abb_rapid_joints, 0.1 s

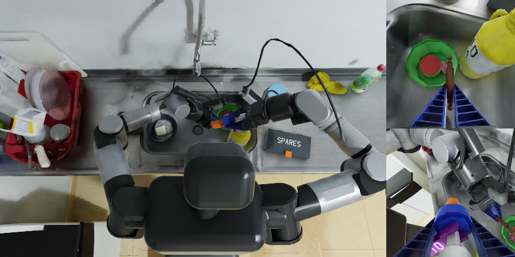R joints -53 -88 36 -112 38 -62 57, 323 -107 332, 0 85 -52, 87 -26 -43, 56. L joints -75 41 -73 -84 101 41 118, 407 -88 120, 4 -70 -71, -97 -19 13, 13. Camera -18 29 1218, 33 0 -94, -1 -100 0
T_ROB_R: MoveAbsJ [-53.4,-87.8,35.7,-111.6,38.0,-61.7,56.5], vmax, fine, tool0;
T_ROB_R: g_MoveTo 55.9;
T_ROB_L: MoveAbsJ [-75.1,40.7,-72.6,-83.8,101.3,41.0,117.8], vmax, fine, tool0;
T_ROB_L: g_MoveTo 13.0;

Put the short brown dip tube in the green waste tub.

T_ROB_R: g_MoveTo 15.4;
T_ROB_L: MoveAbsJ [-83.8,30.6,-80.5,-72.2,99.4,39.6,112.0], vmax, fine, tool0;
T_ROB_L: g_MoveTo 0.0;
